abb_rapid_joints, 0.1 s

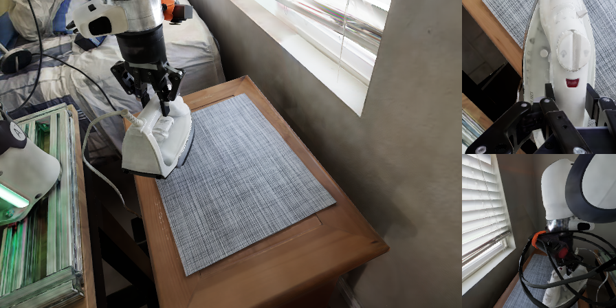R joints -23 -11 27 -170 13 151 120, 286 7 190, -13 1 -99, 79 -61 -11, 35. Camera 286 -488 538, 17 65 -74, 91 -40 -13
MoveAbsJ [-22.5,-11.3,26.9,-169.7,13.0,151.3,120.5], vmax, fine, tool0;
g_MoveTo 35.4;

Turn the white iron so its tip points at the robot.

MoveAbsJ [-26.0,-21.8,21.9,-170.8,12.2,141.8,115.0], vmax, fine, tool0;
g_MoveTo 0.5;
